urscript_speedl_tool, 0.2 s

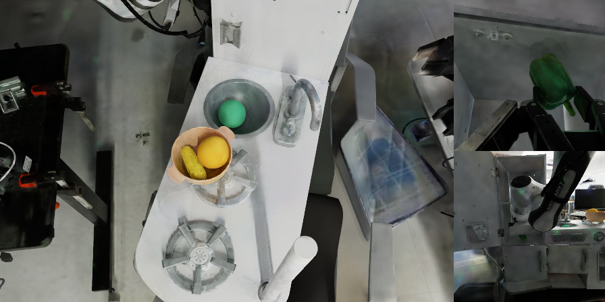R 31 793 792, 70 70 -9, 10 2 99, 38. Camera 1038, 0 89 46, 100 0 0

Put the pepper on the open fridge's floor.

speedl(in_tool([-0.032, 0.007, 0.053, -0.05, -0.15, -0.04]), a=5)
rq_move(255)
